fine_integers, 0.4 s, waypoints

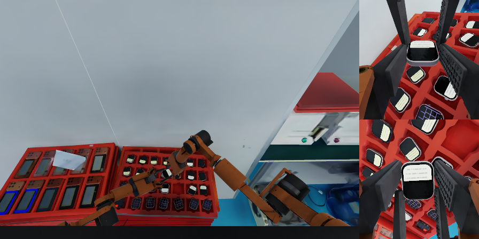R 469 53 103, 18 27 -95, -85 -44 -29, 40. L 449 80 113, 57 -59 -57, -81 -49 -30, 40. Base. Camera 55 1 926, 69 0 -72, 0 -100 0
46867,5311,10339,-24239,14293,-308,4015,44922,7995,11317,21768,-14602,13444,3965,0,0,0

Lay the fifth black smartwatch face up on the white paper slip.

46891,5347,10393,-24245,14284,-310,5512,44921,7992,11322,21778,-14616,13434,2920,0,2,-1
